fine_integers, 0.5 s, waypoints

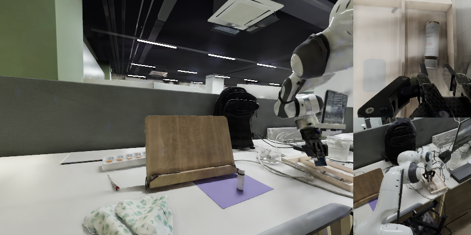R 375 -573 59, -41 8 -91, 17 99 1, 29. Camera 51 311 305, 92 -39 -10, -38 -92 5
37481,-57296,5896,-2294,-27016,-700,2913

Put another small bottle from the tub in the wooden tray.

44063,-54965,10415,-10641,-26287,-44,2908
